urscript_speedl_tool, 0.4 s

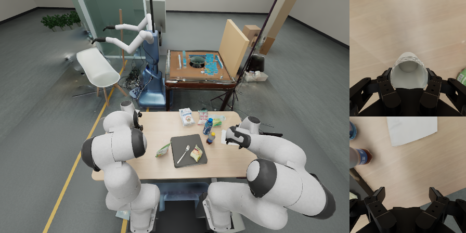R 477 921 470, 0 100 0, 91 0 -41, 85. L -300 945 607, 0 100 0, 97 0 -24, 62. Camera 1106, 2 78 63, 100 -3 0

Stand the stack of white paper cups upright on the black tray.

speedl(in_tool([0.000, 0.000, 0.000, 0.00, 0.00, 0.00]), a=5) # right
rq_move(0) # right
speedl(in_tool([0.028, 0.103, -0.019, 0.00, 0.00, 0.02]), a=5) # left
rq_move(68) # left
